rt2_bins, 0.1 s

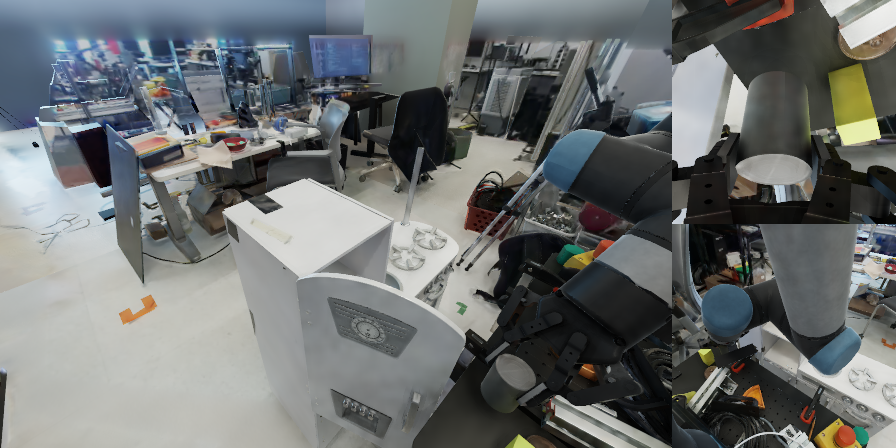R 280 187 447, 27 53 -80, -89 45 0, 41. Camera 311 462 783, 59 -57 -57, -70 -72 0

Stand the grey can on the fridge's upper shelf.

0 129 125 131 125 131 119 253
